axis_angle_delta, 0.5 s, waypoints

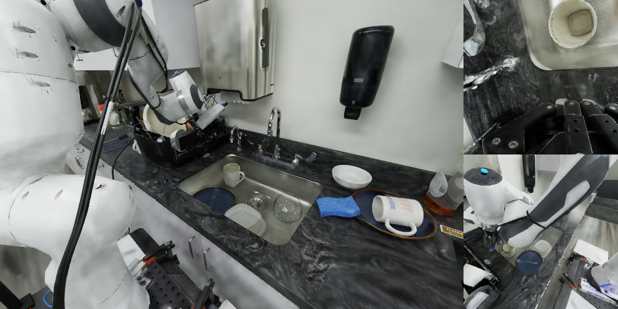R 618 293 137, 45 -1 -89, -88 18 -44, 0. Camera 23 -374 489, 65 61 -45, 66 -75 -5

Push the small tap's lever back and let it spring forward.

position: 9.6 4.1 2.0; rotation: -0.33 -0.93 -0.12 30.4
